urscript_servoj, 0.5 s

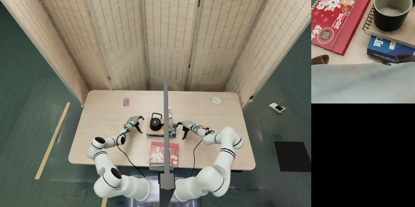R joints 55 -84 5 -69 -72 23 24, 437 -146 75, -31 62 -72, 94 32 -14, 104, tips -17 62 144, -22 154 144, -29 68 88, -42 76 74, -56 79 64. L joints -52 -97 -14 -57 51 29 -2, 501 147 52, -6 -59 -80, 100 -5 -4, 105, tips -12 63 143, -2 158 145, 13 72 90, 29 80 81, 45 84 69. Camera -154 9 1348, 56 2 -83, 2 -100 -2
servoj([0.9644, -1.4694, 0.0790, -1.2092, -1.2651, 0.3964, 0.4116]) # right
rq_move(0) # right
set_thumb([-0.017, 0.062, 0.144]) # right
set_index([-0.022, 0.154, 0.144]) # right
set_middle([-0.029, 0.068, 0.088]) # right
set_ring([-0.042, 0.076, 0.074]) # right
set_little([-0.056, 0.079, 0.064]) # right
servoj([-0.8990, -1.6902, -0.2443, -0.9952, 0.8856, 0.5034, -0.0310]) # left
rq_move(0) # left
set_thumb([-0.012, 0.063, 0.143]) # left
set_index([-0.002, 0.158, 0.145]) # left
set_middle([0.013, 0.072, 0.090]) # left
set_ring([0.029, 0.080, 0.081]) # left
set_little([0.045, 0.084, 0.069]) # left

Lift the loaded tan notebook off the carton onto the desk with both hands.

servoj([1.0076, -1.5301, 0.0780, -1.1991, -1.1300, 0.4052, 0.3054]) # right
servoj([-0.9500, -1.7184, -0.2285, -1.0456, 0.7325, 0.5606, 0.0880]) # left
